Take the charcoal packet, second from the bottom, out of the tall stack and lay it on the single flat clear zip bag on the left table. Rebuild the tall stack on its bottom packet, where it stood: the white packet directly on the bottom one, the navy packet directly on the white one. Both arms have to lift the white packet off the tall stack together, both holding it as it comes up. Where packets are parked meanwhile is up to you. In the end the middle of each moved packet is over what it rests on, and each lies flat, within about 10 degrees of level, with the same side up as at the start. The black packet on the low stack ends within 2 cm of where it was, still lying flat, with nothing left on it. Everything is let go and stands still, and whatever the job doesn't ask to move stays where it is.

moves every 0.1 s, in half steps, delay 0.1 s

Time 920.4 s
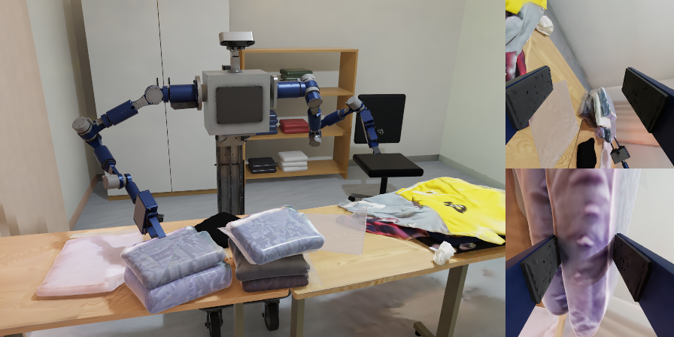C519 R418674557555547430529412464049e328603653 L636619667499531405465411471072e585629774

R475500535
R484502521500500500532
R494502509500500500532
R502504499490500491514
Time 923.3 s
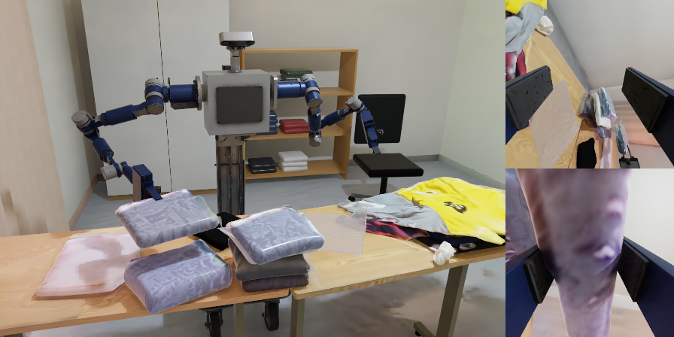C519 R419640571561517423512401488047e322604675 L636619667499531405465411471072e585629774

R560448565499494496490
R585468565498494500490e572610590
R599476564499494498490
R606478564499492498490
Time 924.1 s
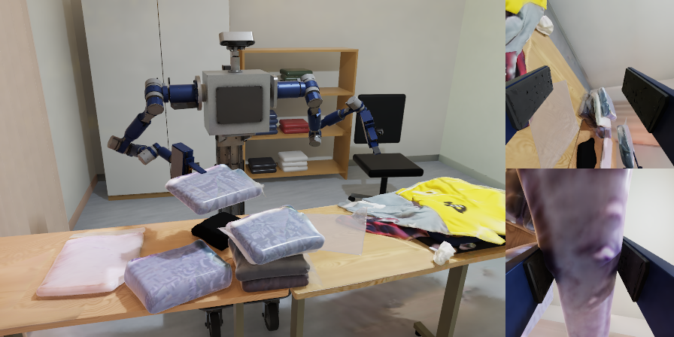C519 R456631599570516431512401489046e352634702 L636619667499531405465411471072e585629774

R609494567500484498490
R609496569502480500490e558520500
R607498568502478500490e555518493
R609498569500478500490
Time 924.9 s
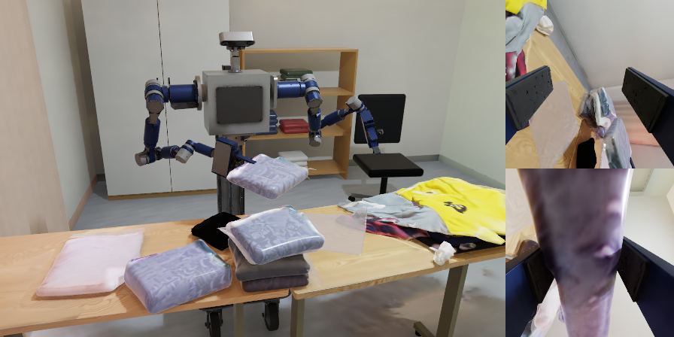C519 R504632630588519455517402492046e381642705 L636619667499531405465411471072e585629774

R596530551500482500490e540510465
R587552540500486500490e528510455
R578578528500492502490
R572592518501494502490
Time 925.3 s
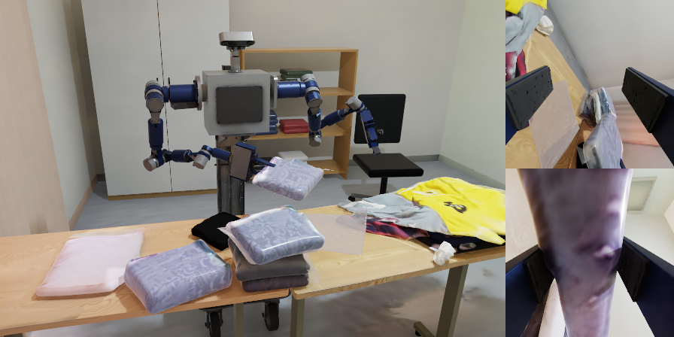C519 R524642641592520466519402493046e390644699 L636619667499531405465411471072e585629774

R563604514501494504490
R557606510
R542608504501498504490
R529610501
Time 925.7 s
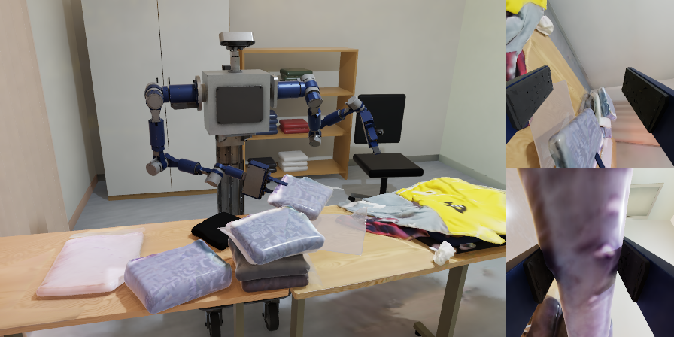C519 R537665644593523470522403493046e395645686 L636619667499531405465411471072e585629774

R516592496500500502490
R507578496499500504490
R505552497
R503532497
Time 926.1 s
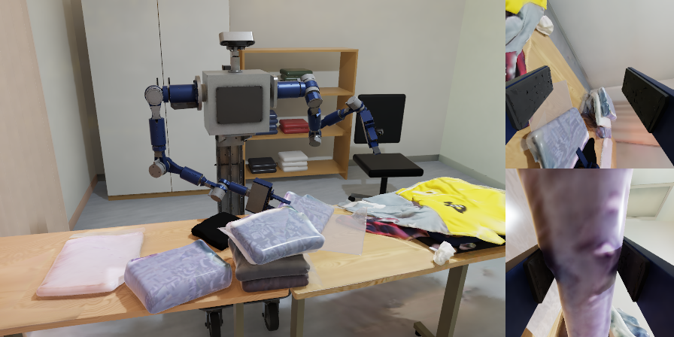C519 R540687644592526471525403492046e399643671 L636619667499531405465411471072e585629774

R501516496
R500506498
hold
hold
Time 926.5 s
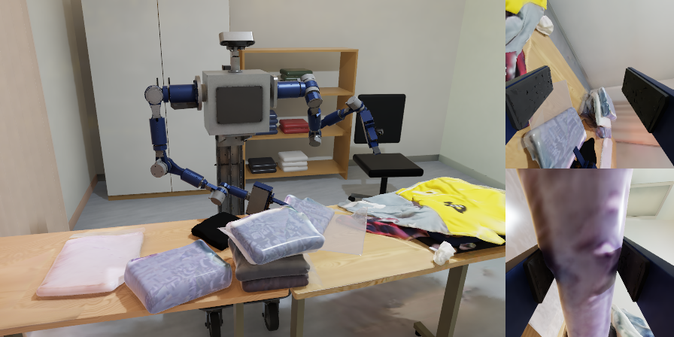C519 R540688644592525470523403491046e401643668 L636619667499531405465411471072e585629774

hold
hold
R500502500500498502539
R500502500501500504539
R498506500505500514521
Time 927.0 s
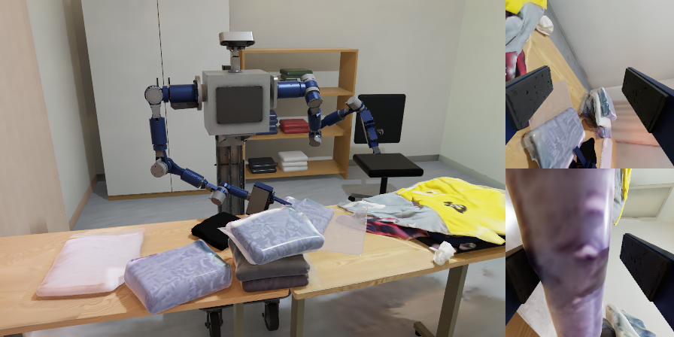C519 R540689644592527471526404493085e402643672 L636619667499531405465411471072e585629774

R495510503509500523500
R493510502512502528500
R493512504513500530500
R480506507511500523500
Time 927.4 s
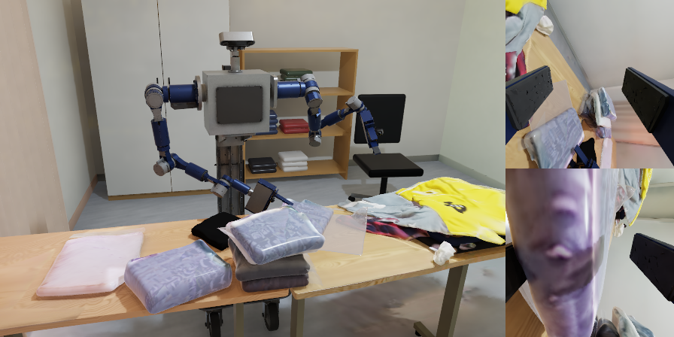C519 R539690644586543473541410488085e404644687 L636619667499531405465411471072e585629774

R468500511508500518500
R455496515503500511500
R444490519
R438482509500504500500
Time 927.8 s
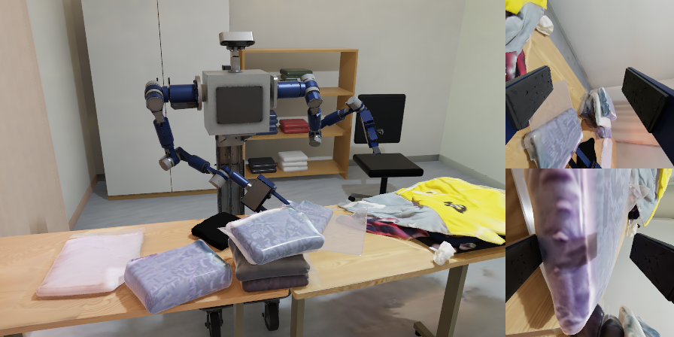C519 R532689646581553474550415484085e407642702 L636619667499531405465411471072e585629774

R436476498500508498500
R437452470498520493495
R437432445494530490495
R438424433493534488494e494478558
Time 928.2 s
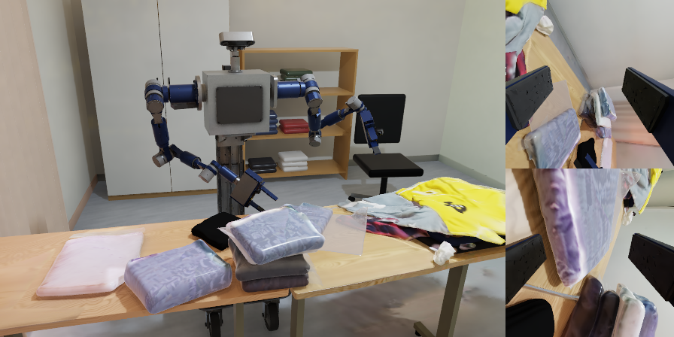C519 R518678641579547461543412480081e399640713 L636619667499531405465411471072e585629774

R438420425493536488495e507476553
R445436414493536488495
R452452405495536488500
R463478392494534490500
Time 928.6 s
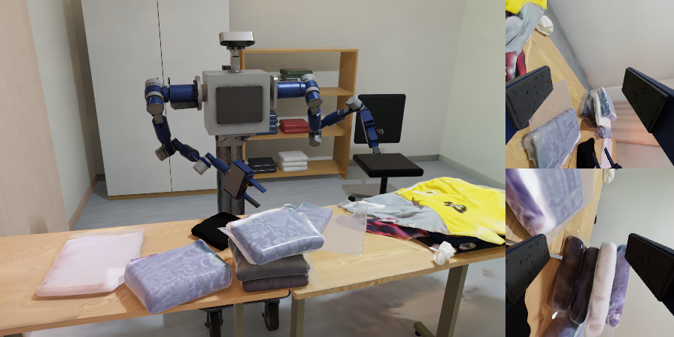C519 R507663622569537438527407475074e403636720 L636619667499531405465411471072e585629774

R472500380494534490500
R475508378496532491500
R476510381496532491500
R484508416497522495500
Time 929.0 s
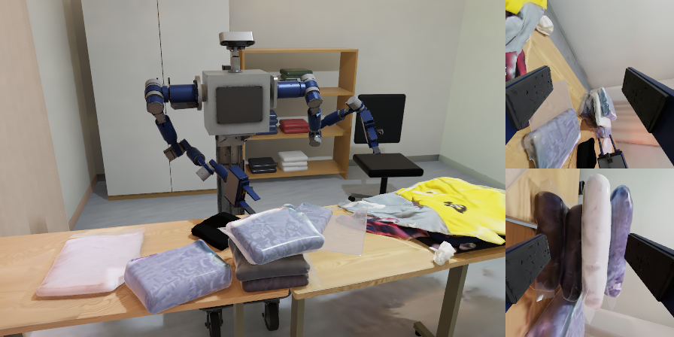C519 R503663599556529423514404474074e413636716 L636619667499531405465411471072e585629774

R488506448499512498500
R492506475500506500500
R495504495
R496504501
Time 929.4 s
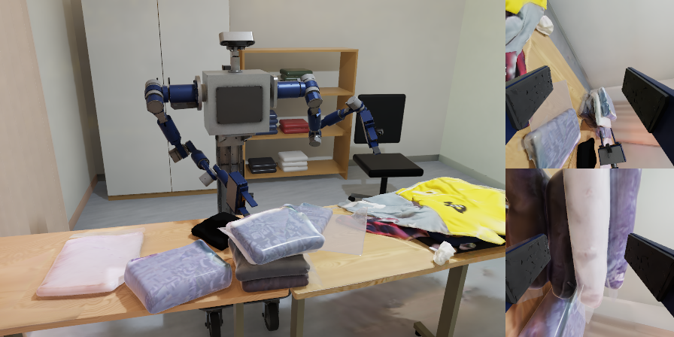C519 R501663589549527417509404475074e419636711 L636619667499531405465411471072e585629774

R494506500
R494506499
R496506499
hold
R502504490
R509506480
R519508466
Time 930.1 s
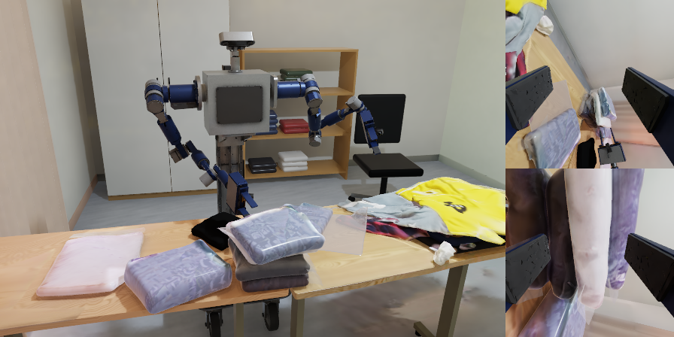C519 R501664588549527417510404475074e420636709 L636619667499531405465411471072e585629774

R526510455500498500500
R523508458
R519506466
R515506473
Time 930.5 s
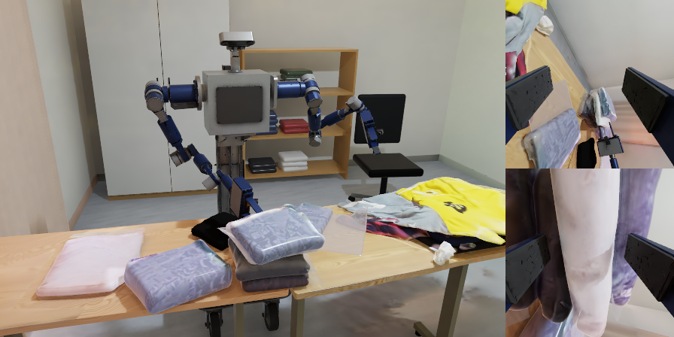C519 R506666580550527418511404475074e423638701 L636619667499531405465411471072e585629774

R512502476
R508502485500500498460
R503500495500500498460
R500500498500500500472
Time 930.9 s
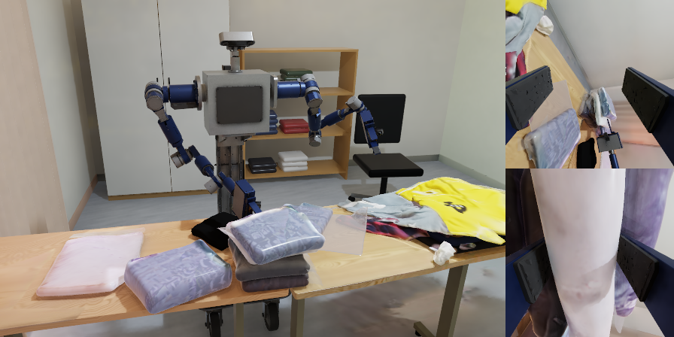C519 R509667576550527418510404475054e425638696 L636619667499531405465411471072e585629774

R500500498502500500472
R500500500502500500472
hold
hold
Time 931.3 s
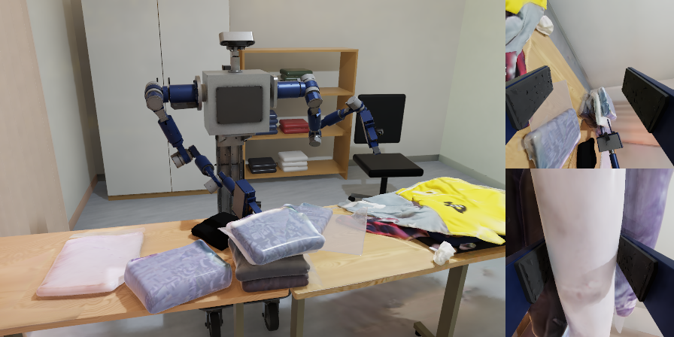C519 R509667575550528418510404474054e425638696 L636619667499531405465411471072e585629774

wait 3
R500496500498500500490
R498492501497500497490
R495484505493500496490
R490474506489500495490
R475470502485500494490
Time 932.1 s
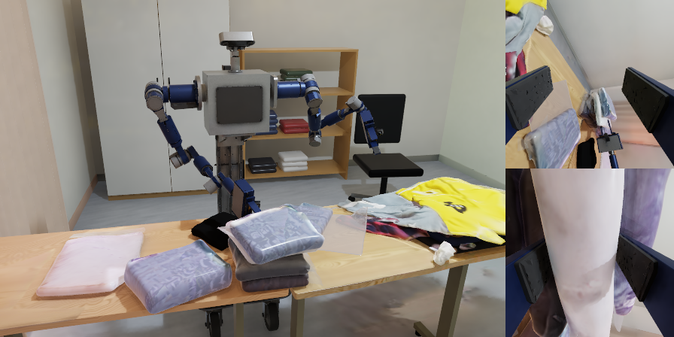C519 R508665576551524417509403477053e422639696 L636619667499531405465411471072e585629774

R459470498483500494490
R441478489483500496475
R426484481484500498475
R413490478488498499475
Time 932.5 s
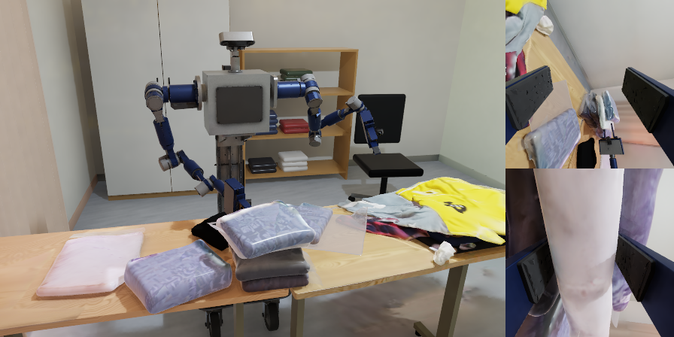C519 R497661575552513415505401487051e408643694 L636619667499531405465411471072e585629774

R405494476490496500490
R399498475494496500490
R397500474496494501490
R397500474498494501490
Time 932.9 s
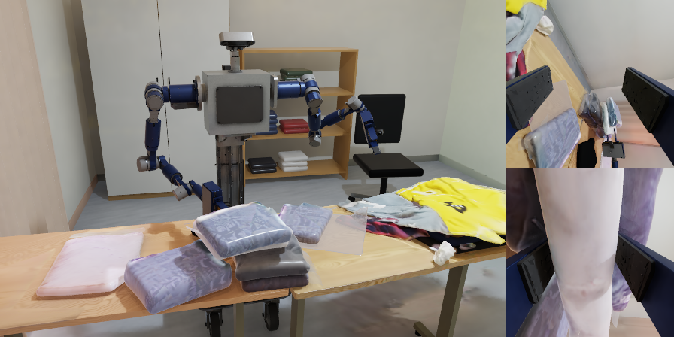C519 R477661570554509417504400492051e384645686 L636619667499531405465411471072e585629774

R395500474497494503490
R395500474498494501490
R393500473498494501490
R397502476498494501490
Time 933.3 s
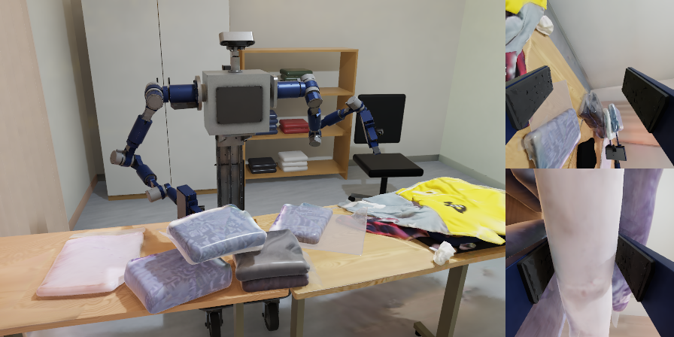C519 R451662564558509419504400492051e356636674 L636619667499531405465411471072e585629774

R399502475498494501490
R407510477498494501490
R415514479497494503490
R430522482e471468484
